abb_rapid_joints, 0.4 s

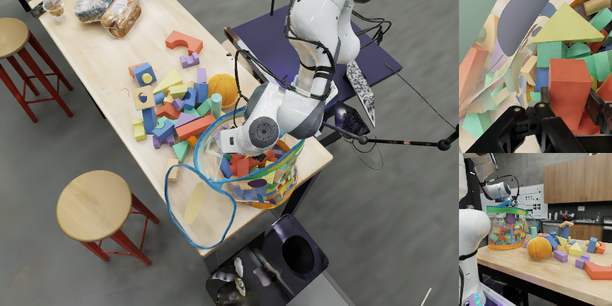R joints 28 2 0 -118 -16 102 17, 455 159 144, -14 -37 -92, -29 90 -32, 38. Camera 770 551 1073, -25 -38 -89, -83 55 0
MoveAbsJ [27.6,2.3,-0.4,-117.5,-15.9,102.2,17.4], vmax, fine, tool0;
g_MoveTo 37.8;

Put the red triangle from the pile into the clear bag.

MoveAbsJ [27.5,1.3,-0.5,-118.9,-15.5,104.2,17.3], vmax, fine, tool0;
g_MoveTo 55.5;
